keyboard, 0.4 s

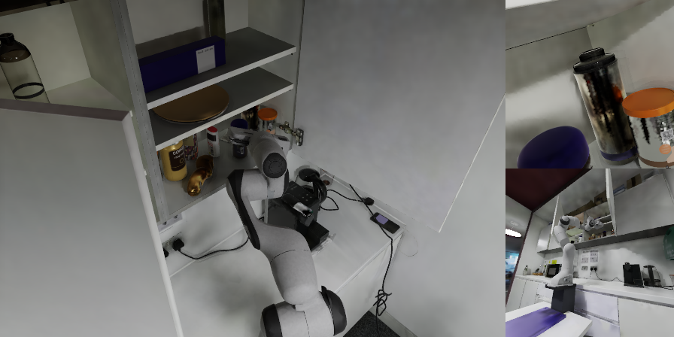R 6 746 1077, -19 26 95, 95 29 12, 0. Camera 1584, 0 64 77, 100 0 0

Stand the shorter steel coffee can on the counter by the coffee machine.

> d1 w2
